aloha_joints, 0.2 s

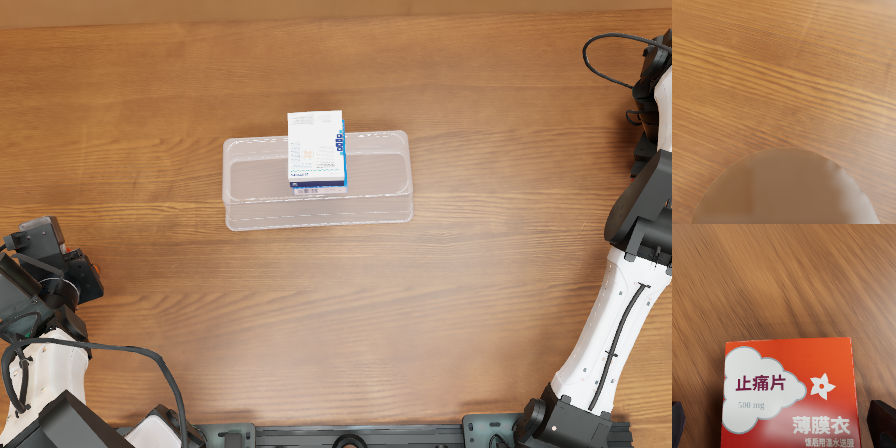R joints -23 154 137 -76 37 102, 419 -546 41, -24 -55 -80, -85 52 -10, 96. L joints 41 76 26 4 16 17, 276 426 81, 69 22 -69, 31 -95 0, 28. Camera 30 31 907, 33 -1 -94, -3 -100 0
[0.724, 1.323, 0.455, 0.068, 0.284, 0.292, 0.29, -0.409, 2.680, 2.385, -1.322, 0.646, 1.776, 0.99]

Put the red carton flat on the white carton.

[0.724, 1.323, 0.455, 0.068, 0.284, 0.292, 0.26, -0.416, 2.702, 2.363, -1.314, 0.636, 1.768, 1.00]
